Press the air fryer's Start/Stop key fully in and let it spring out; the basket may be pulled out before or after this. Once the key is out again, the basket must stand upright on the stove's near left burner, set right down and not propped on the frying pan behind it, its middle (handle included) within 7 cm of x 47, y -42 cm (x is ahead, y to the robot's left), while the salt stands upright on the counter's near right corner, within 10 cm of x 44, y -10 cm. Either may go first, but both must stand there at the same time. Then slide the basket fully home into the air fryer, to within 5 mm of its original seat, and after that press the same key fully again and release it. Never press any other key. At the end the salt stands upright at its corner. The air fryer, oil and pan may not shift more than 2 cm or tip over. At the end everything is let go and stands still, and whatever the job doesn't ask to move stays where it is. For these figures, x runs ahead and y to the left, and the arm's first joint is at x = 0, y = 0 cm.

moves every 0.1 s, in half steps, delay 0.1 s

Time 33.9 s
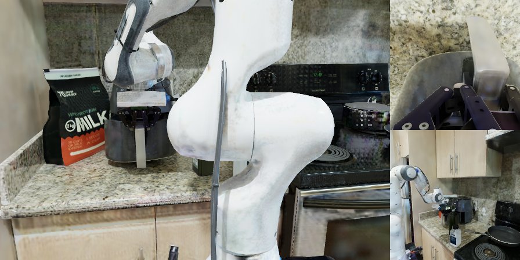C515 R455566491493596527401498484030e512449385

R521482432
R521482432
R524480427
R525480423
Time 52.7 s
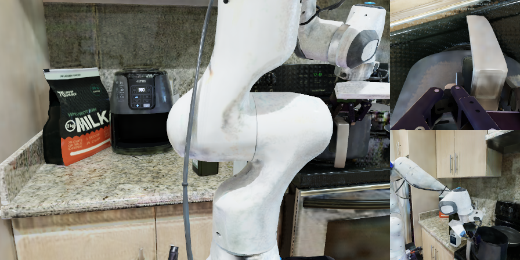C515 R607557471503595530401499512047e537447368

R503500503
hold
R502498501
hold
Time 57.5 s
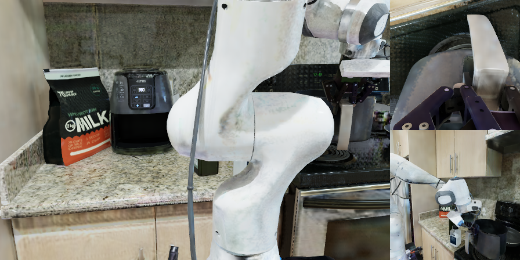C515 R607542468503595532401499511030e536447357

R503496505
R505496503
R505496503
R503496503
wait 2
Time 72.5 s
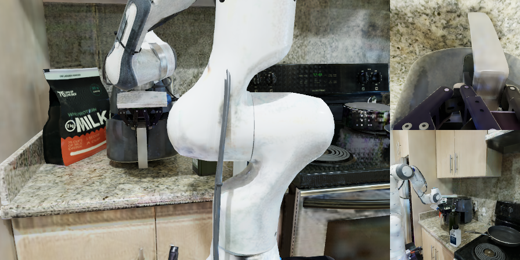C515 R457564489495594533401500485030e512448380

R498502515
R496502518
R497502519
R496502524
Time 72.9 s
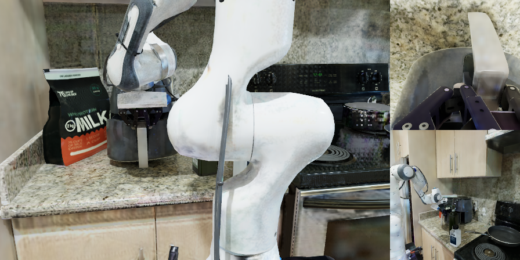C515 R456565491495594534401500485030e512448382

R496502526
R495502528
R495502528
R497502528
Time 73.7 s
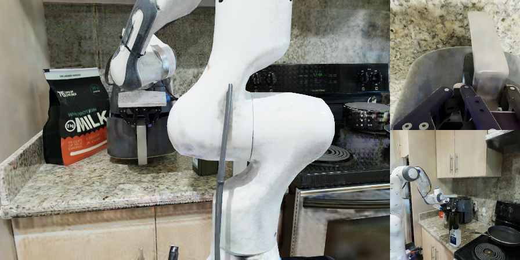C515 R454565499494594535401499484030e513450389

R501504529
R503504526
R503504526
R503504526
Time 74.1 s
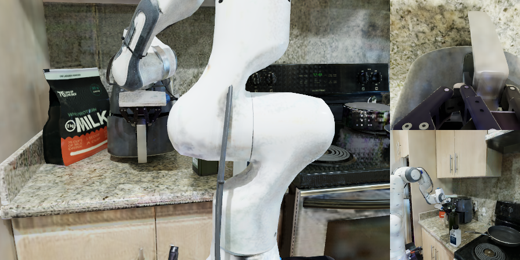C515 R454565502493593535401499484030e513451392

R502504524
R502504524
R502506524
R500506525
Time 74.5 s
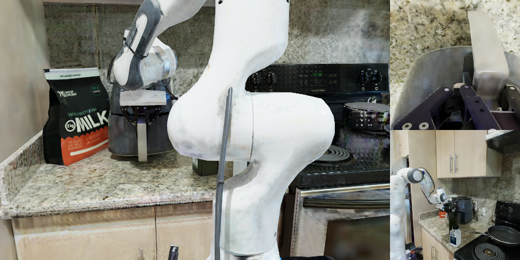C515 R453565507493593535401498484030e514452396

R500506525
R500506523
R498508523
R497508521
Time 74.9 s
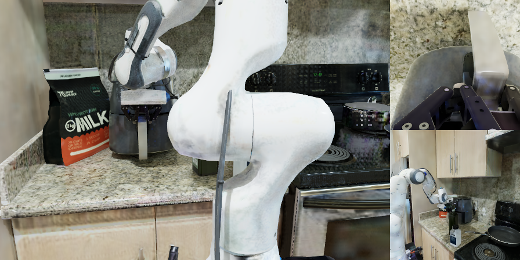C515 R453565511493593535401498485030e514454400

R497508521
R497508521497500495490
R495508522497500495490
R495508522497500495490
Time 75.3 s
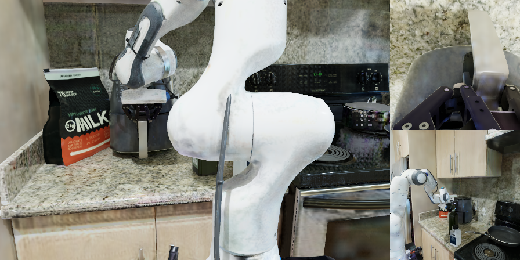C515 R453565515493593536401498485030e514455402

R495508520495502495490
R495508520495502495490
R495508520495500495490
R495510520497500495490
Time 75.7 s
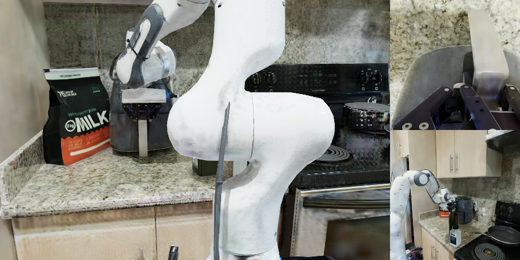C515 R452565519492593535401498485030e514457406

R495510520497500495490
R496510516496500493490
R495510514494500493490
R497510513494500493490
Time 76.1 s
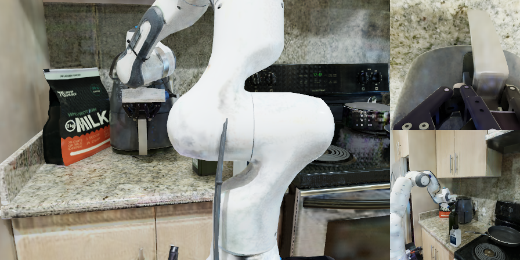C515 R451565522492593536401498485030e514458408

R499510513494500493490
R500512508497500495490
R501512504497500495490
R501512504497500495490
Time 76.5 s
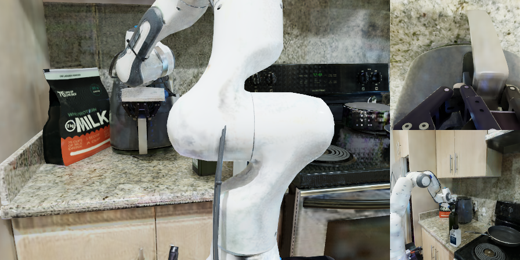C515 R451564523493593535401498485030e514459409

R501512502497500495490
R501512502497500495490
R501512502495500495490
R501512502
R501512502
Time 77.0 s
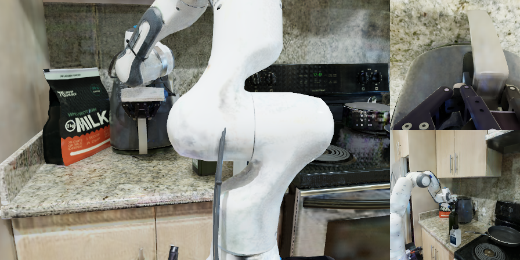C515 R451564524494593535401499485030e513459409

R501512502
R501512502
R501514502
R501514502
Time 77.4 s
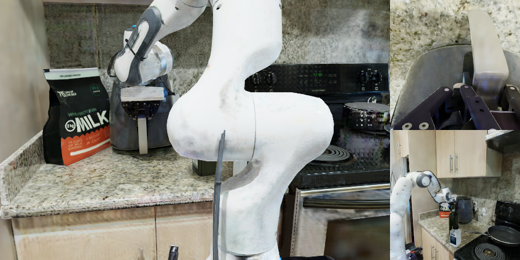C515 R451564524495594535401500485030e513459409

R501514502
R501518498496500501515
R502522493496500501515
R503522487496500501515
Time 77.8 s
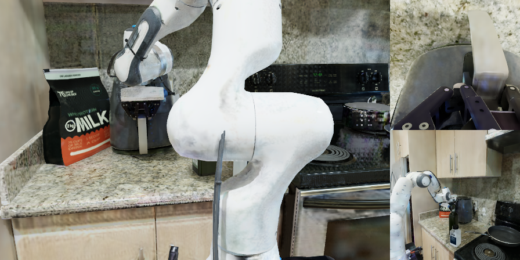C515 R451564524495594535401500485033e513459409

R503522479496500501509
R494518470
R497514464
R497514464
R497506451
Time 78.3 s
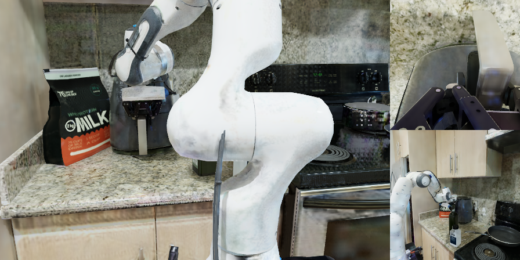C515 R452564524496593535401501486045e513459408

R499502440
R501508440
R507520440494500500500
R511536441491500498500
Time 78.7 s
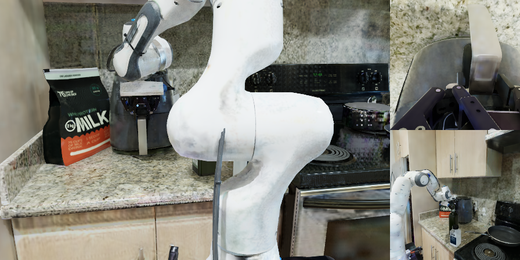C515 R451558524495592538401500485045e513457406

R511548441489500499500
R511552441487500499500
R512552443487500499500
R511548447489500499500
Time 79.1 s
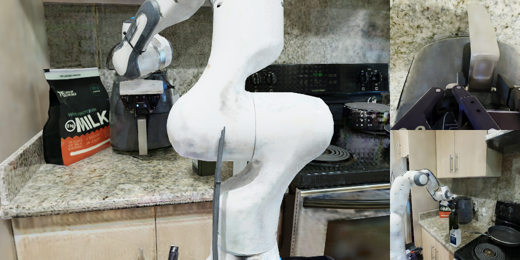C515 R451558522495593538401500486045e513457405

R511538456491498498500
R510528466493498498500
R507518480
R504508493
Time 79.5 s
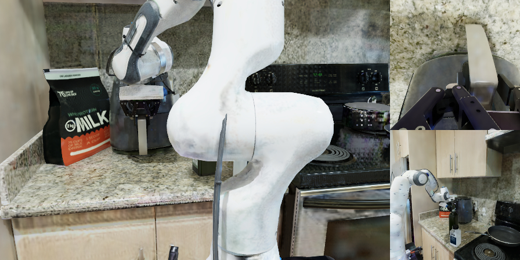C515 R452563517495594534401500486045e513456404

hold
R502498506
R500498506
R499498504
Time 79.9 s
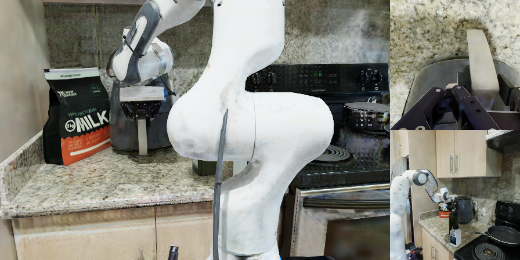C515 R452564516495594533401500486045e513456403

R497500505
R497500503
R497500503
R497500505
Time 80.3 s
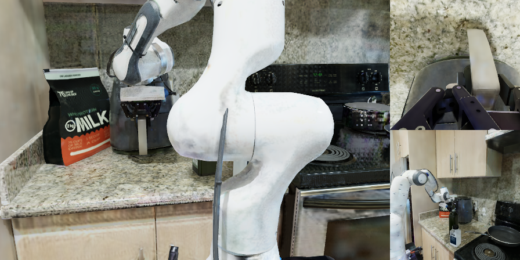C515 R452564516495594534401500485045e513456403

R497500505
R497500505
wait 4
R499484498504500501500
R501464496511500501500
R502442491515500502500
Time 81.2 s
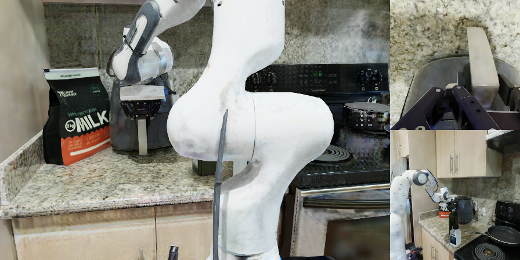C515 R452563517495594534401500485045e513455403

R509426485519500503500
R522430480519500501500
R533440477519502501500
R544456478516502500500
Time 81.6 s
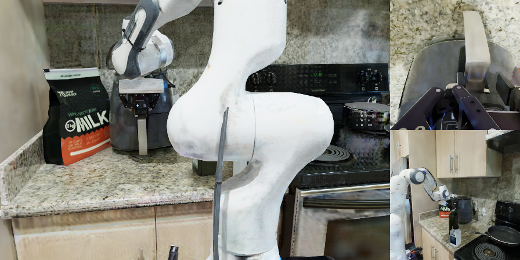C515 R451554518492591542401499484045e513453398

R549468483515502500500
R543480491510502499460
R535488499508502500460
R520492507506500498460
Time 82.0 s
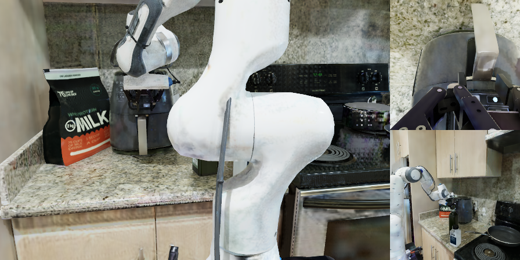C515 R455549518492588547401499485037e514451393

R512496513504500499467
R505498519504500499478
R502498524504500499488
R500500525
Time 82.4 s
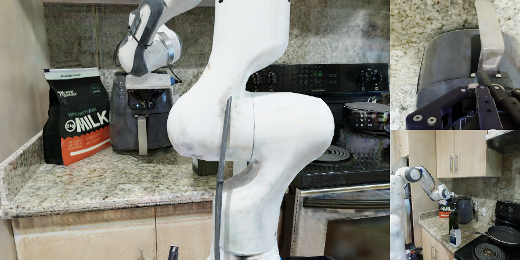C515 R456548519492587548401499485000e514451393

R500502525
R499504527
R500504523
R500504525
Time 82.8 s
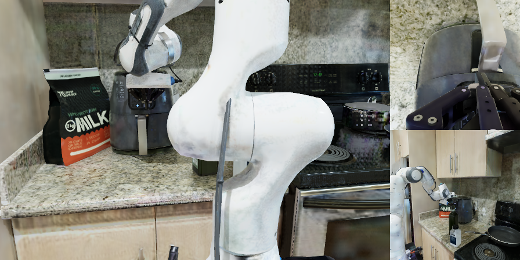C515 R456548521491587548401498485000e514452395

R500504525
R502504522
R502504516
R503504512
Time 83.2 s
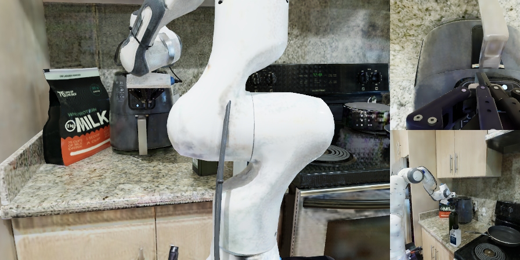C515 R456548524491587549401498485000e514452396

R503502512
R503502512
R503502512
R503502512
R503502512
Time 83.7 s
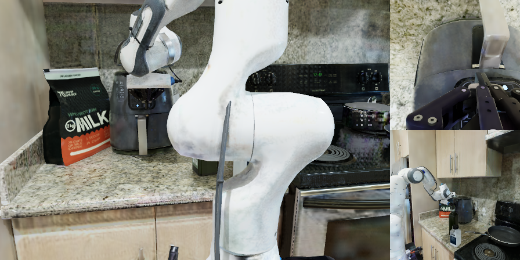C515 R456548524491587549401499484000e514452397

R503502512
R501500510
R501500510
R501500510
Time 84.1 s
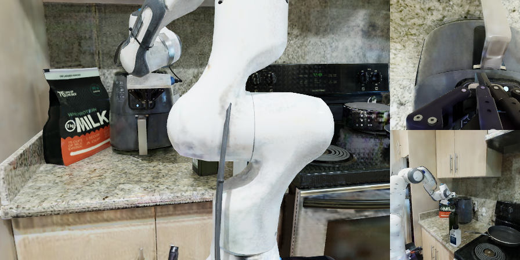C515 R456548524492587549401500484000e514452397

R501500510
R501500510
R503500495
R506500478
R509494456500502500540
R512488435500502500540
R510460413501502502540
R507432395502502501540
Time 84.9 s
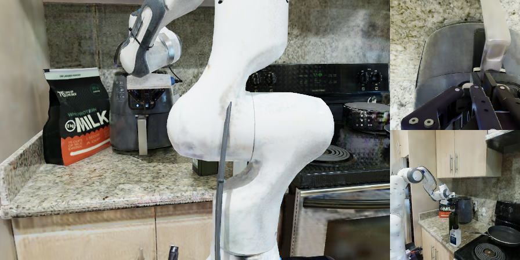C515 R456548522492587548401500484017e514452394

R507412386502502499540
R513406383501502498540
R518436402499502496540
R522466426499502496536
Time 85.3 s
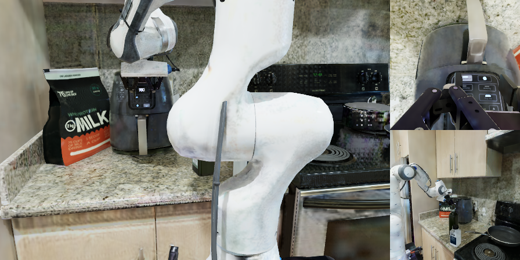C515 R454534511491586550401498484061e513448381

R524496448497500497527
R521512461497500497517
R518514468495500497507
R517510471
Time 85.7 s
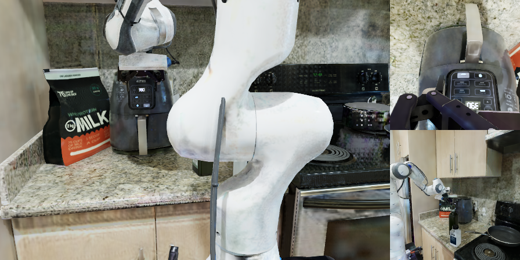C515 R455533508491586550401499484087e513447375

R514504476
R512498482
R510494489
R505496495
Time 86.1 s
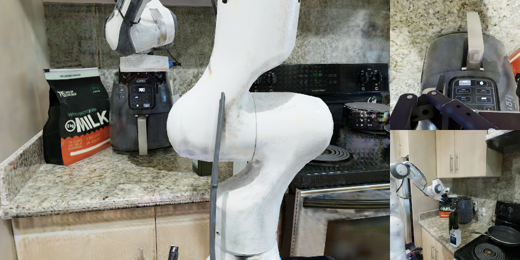C515 R457534504492587549401500484087e513447373

hold
hold
R497502505
R497502505
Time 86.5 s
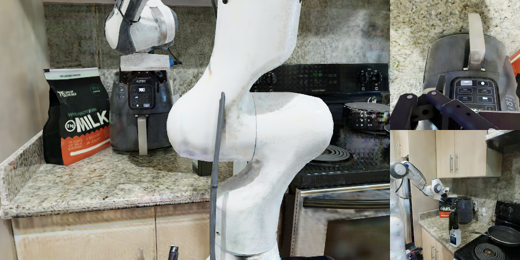C515 R457533504493587549401500485087e513447371

R495502505
R495502503
R495502503
R495502503
R495502505
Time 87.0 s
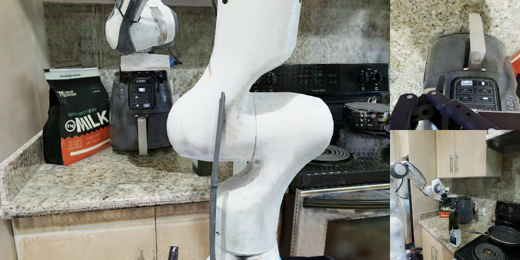C515 R457534504493587549401500484087e513447371

R497502505
R497502505
R497500505
R497498505
R497498505
R497498503
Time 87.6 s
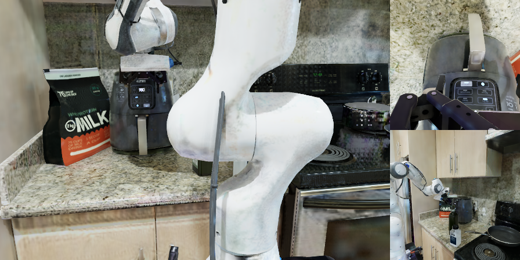C515 R457534504492587549401500484087e513447372

hold
hold
hold
hold
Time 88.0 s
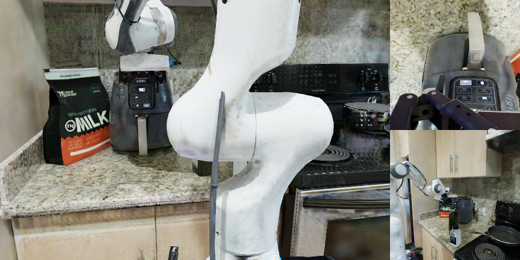C515 R457534504492587549401500484087e513447372

hold
hold
hold
hold
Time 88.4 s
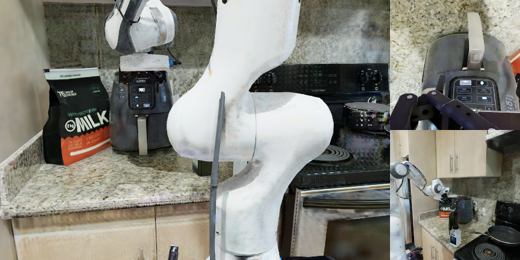C515 R457534504492587549401500484087e513447372

hold
hold
hold
hold
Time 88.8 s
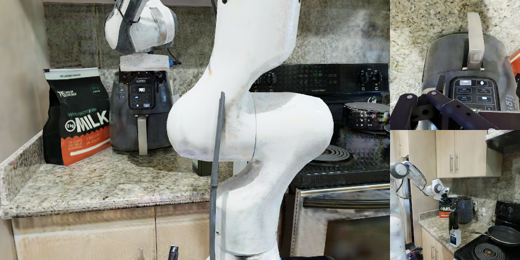C515 R457534504492587549401500484087e513447372

hold
hold
hold
hold
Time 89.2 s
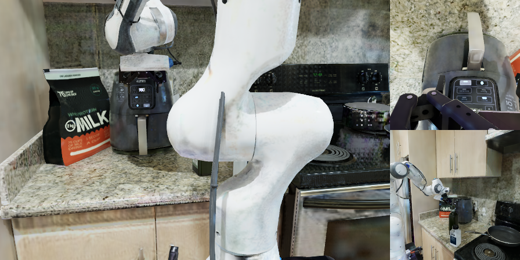C515 R457534504492587549401500484087e513447372

done
